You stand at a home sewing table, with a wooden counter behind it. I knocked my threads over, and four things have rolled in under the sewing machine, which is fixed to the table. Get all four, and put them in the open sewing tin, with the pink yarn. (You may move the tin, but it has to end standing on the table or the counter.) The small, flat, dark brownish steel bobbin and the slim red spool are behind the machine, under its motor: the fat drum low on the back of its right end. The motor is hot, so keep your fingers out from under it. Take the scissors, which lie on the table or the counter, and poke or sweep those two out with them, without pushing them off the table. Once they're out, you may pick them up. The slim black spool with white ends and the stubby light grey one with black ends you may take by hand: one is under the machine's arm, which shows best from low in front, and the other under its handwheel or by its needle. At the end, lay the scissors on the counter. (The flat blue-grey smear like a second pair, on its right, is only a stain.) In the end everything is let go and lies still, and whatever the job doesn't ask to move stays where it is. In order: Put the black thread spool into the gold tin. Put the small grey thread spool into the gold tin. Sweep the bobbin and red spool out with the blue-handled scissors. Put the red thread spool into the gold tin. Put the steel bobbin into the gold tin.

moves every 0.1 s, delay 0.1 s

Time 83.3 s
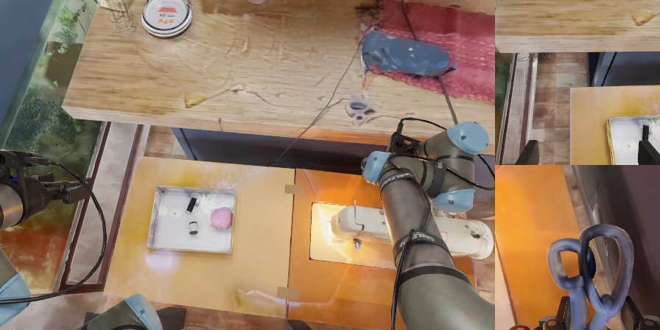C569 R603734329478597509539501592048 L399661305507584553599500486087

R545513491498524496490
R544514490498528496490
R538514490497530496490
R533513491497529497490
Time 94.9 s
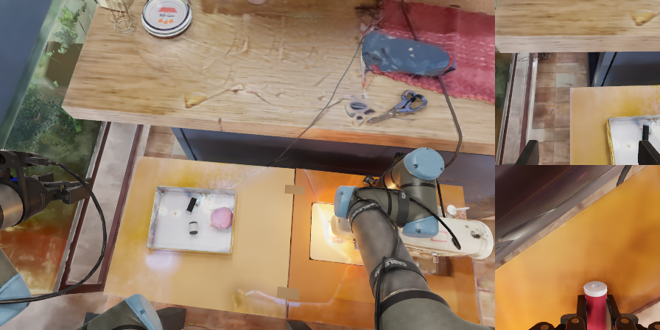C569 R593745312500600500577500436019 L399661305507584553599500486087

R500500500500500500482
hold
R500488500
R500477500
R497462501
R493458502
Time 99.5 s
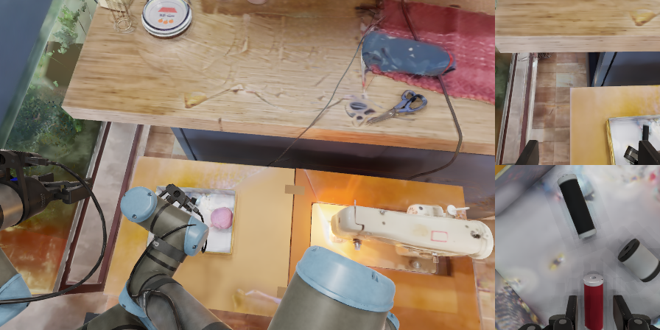C569 R436736289500600500577500436035 L399661305507584553599500486087

R543471508499493501500
R557475510498491501500
R570478512498489501500
R571478512498488501500
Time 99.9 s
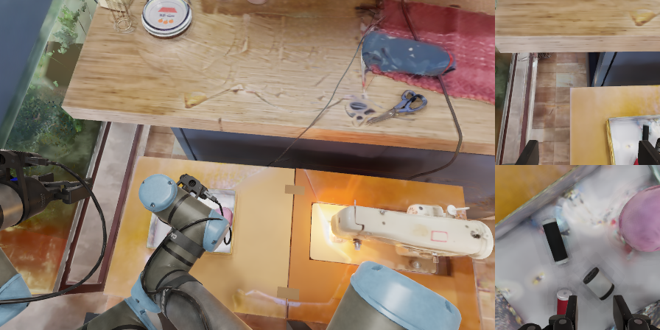C569 R455726292499600498583500445035 L399661305507584553599500486087

R573478512498489501506
R572478512498489501506
R573479512499489501506
R573480511499489501500
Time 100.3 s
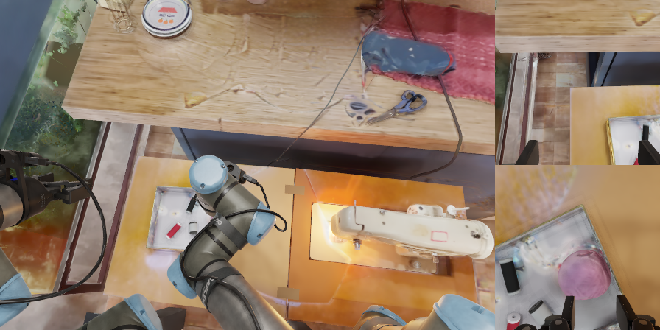C569 R481719297498600496590500457041 L399661305507584553599500486087

R574481511499490501500
R573481511499491500500
R573482512500491500500
R574482512500492500500
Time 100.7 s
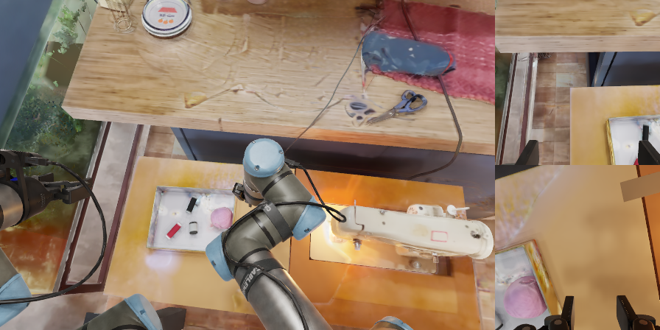C569 R508712300499600494595500469041 L399661305507584553599500486087

R574482513501492500500
R574482512501492500500
R573484512501492500500
R574485512500492500500
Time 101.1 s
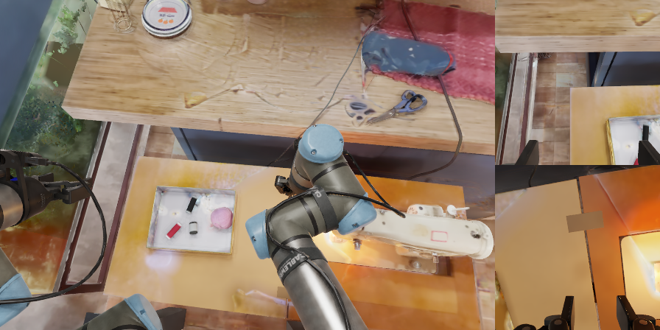C569 R535706305499600495598500479041 L399661305507584553599500486087

R575493510500492500500
R576500508500491500500
R575513503499490500500
R572520501498489500500
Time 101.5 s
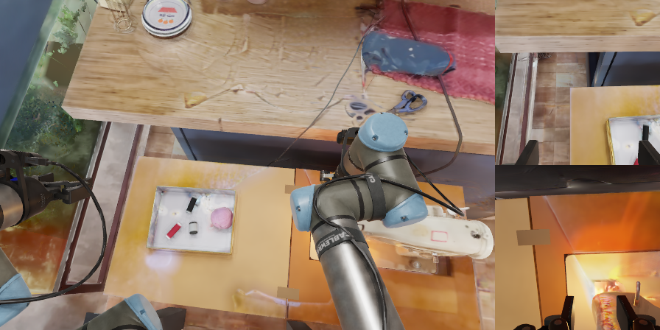C569 R563705307499600495600500490041 L399661305507584553599500486087

R565532497498488500500
R558537495498489500500
R549546492497489500500
R544550490497490500500
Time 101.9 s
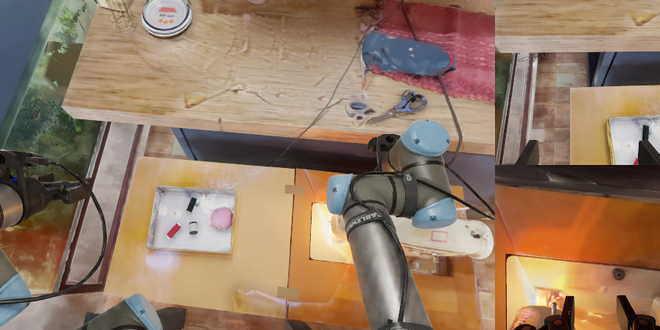C569 R585718306500600492600500504041 L399661305507584553599500486087

R527546491497493500500
R514537493498497500500
R503520497
R502509498
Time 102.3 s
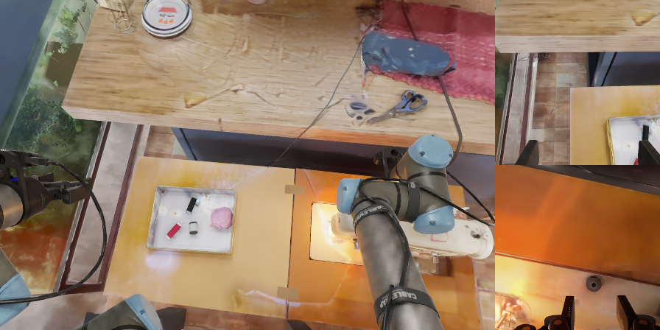C569 R591731303501599489599500511041 L399661305507584553599500486087

hold
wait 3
R501510498
R501520496
R501526495
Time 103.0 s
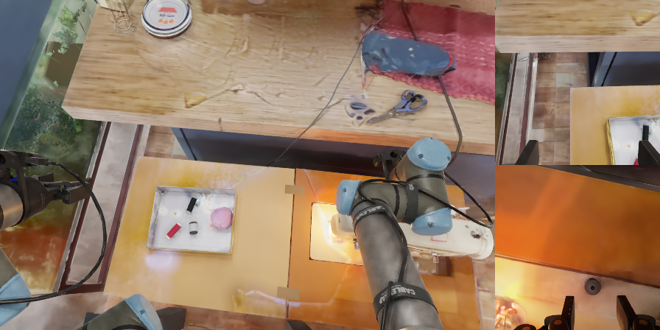C569 R592735302501599489599500511041 L399661305507584553599500486087

R500524496
R500522497
R500522497
R500514498
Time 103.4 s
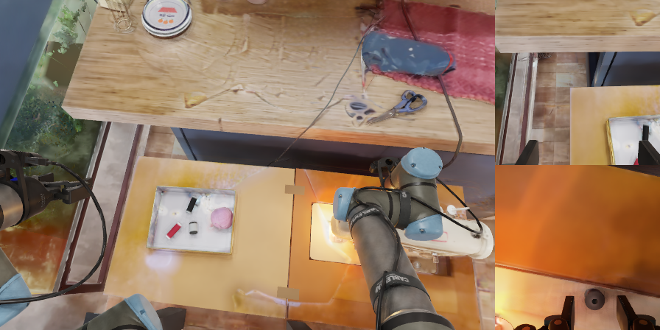C569 R592743301501599489599500511041 L399661305507584553599500486087

R500506499
R500500500499500500460
R500500500499500500460
R500500500500500500460
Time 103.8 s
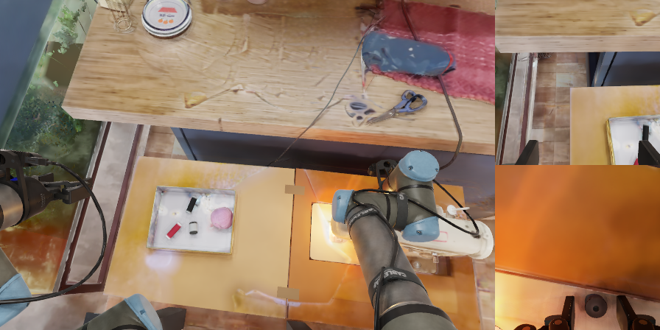C569 R592745301501599488599500511025 L399661305507584553599500486087

R500500500500500500476
R500500500500500500480
R500500500500500500480
R500500501500500500480
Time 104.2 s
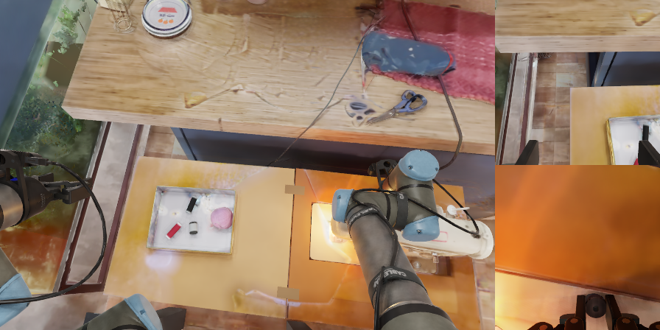C569 R592745301501599489599500511020 L399661305507584553599500486087

hold
hold
hold
hold
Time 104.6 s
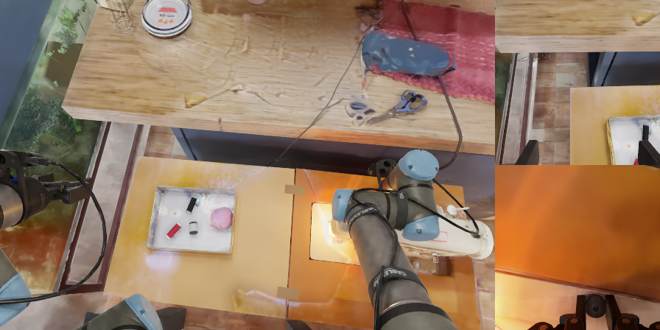C569 R592745301501599488599500511020 L399661305507584553599500486087

R500489501
R500478502
R495460506
R489451508
R477441511
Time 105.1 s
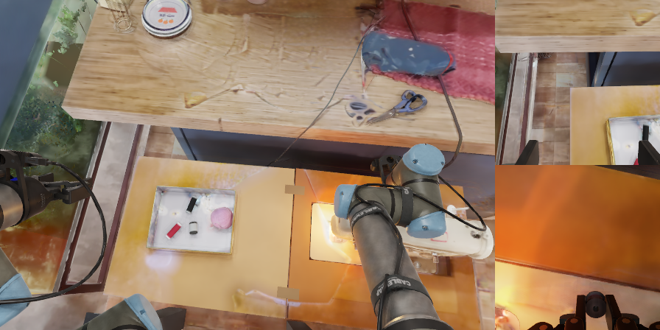C569 R591734302501599488599500511020 L399661305507584553599500486087

R469439512499501500490
R459440511
R454444509499502500490
R444455503500503500490
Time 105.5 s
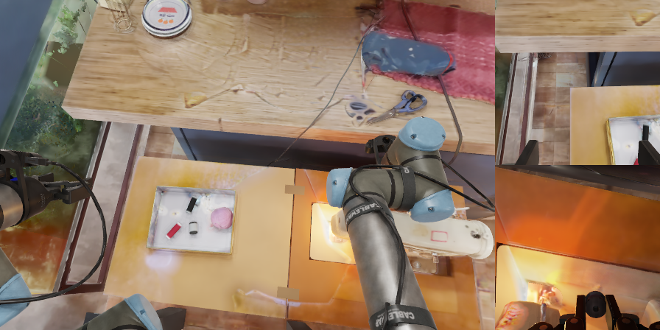C569 R577712306501599487600500510020 L399661305507584553599500486087

R437464500501505500490
R431483493502506500490
R429494490502507500490
R429509486502507500490
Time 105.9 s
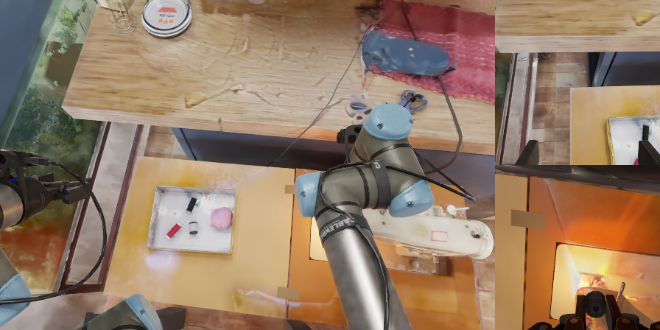C569 R553704305500599489600500502020 L399661305507584553599500486087

R430514485503508500490
R432520482503507500490
R432520482502507500490
R432521481501505500490
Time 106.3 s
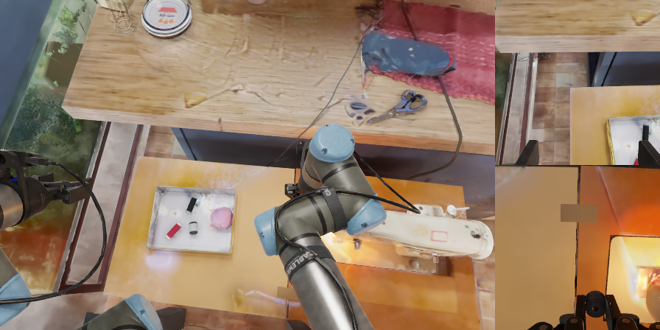C569 R531709300499600492600500494020 L399661305507584553599500486087

R432521481501505500490
R432522480500504500490
R433523480500504500490
R433523479
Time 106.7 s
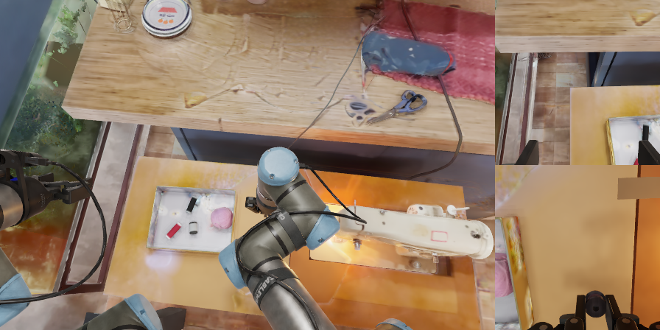C569 R503718293499600493599500488020 L399661305507584553599500486087

R434524478499502500490
R434523478498501500490
R435523479497501500490
R439522481
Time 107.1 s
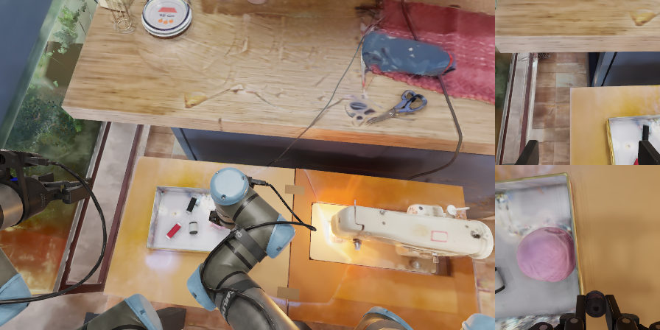C569 R479726285499600491599500486020 L399661305507584553599500486087

R442522482498501500490
R459527486
R471531491
R489533496
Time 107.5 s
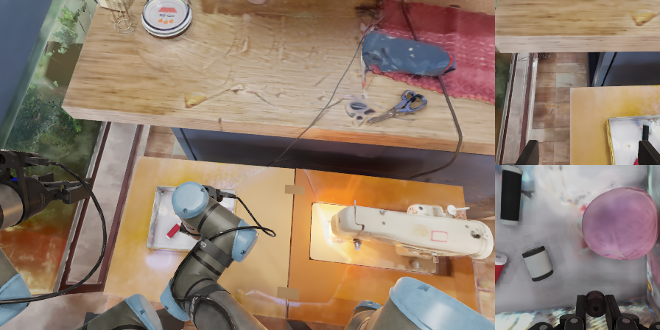C569 R462736280498599489599500485020 L399661305507584553599500486087

R495531498
R500519499
R500509499
R500500499499501500516
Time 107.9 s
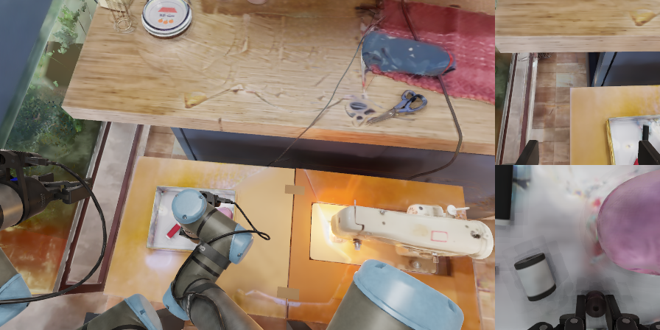C569 R461744280499599489599500485020 L399661305507584553599500486087

R500500499499501500516
R500500500500500500516
R500500501500500500509
hold
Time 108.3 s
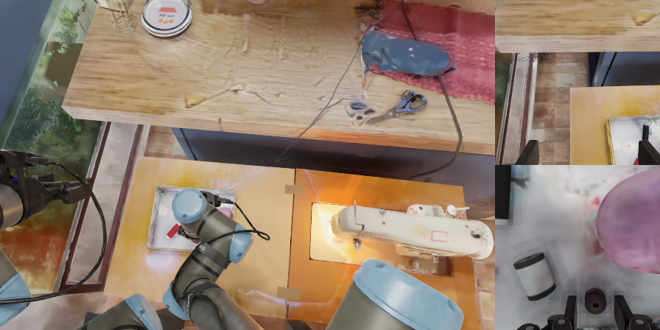C569 R461744280499599489599500485036 L399661305507584553599500486087

hold
hold
R500488500
R500477500
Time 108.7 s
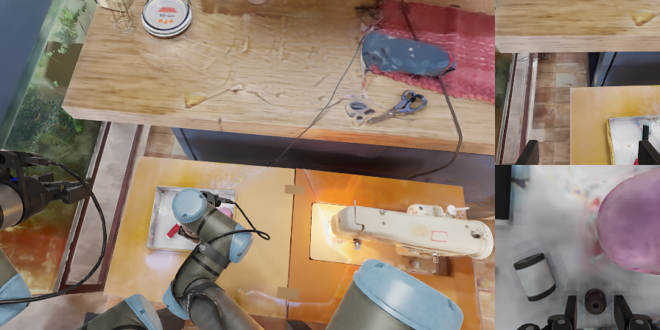C569 R461743279499599488599499484036 L399661305507584553599500486087

R502458498500500500508
R504450497500500500508
R508439493501500501527
R511437490501500501520
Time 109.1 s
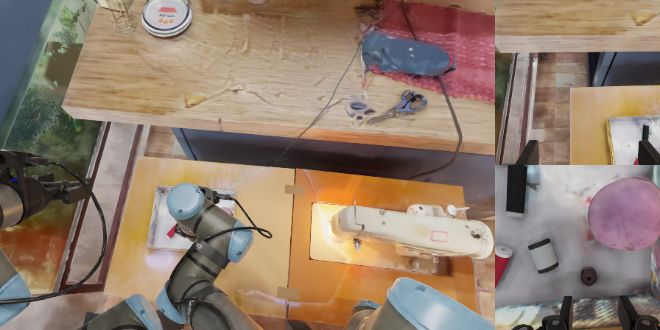C569 R463727278499599488599499484044 L399661305507584553599500486087

R513437488500500501536
R512442490500500500524
R509455492500500500525
R507466494500500500515
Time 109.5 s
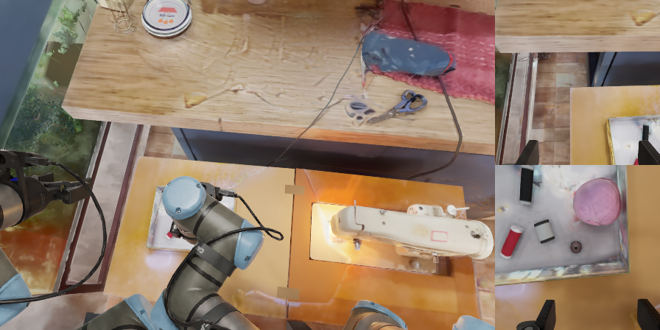C569 R467705275498599489599500484081 L399661305507584553599500486087

R504483497500500500508
R501492499
hold
hold
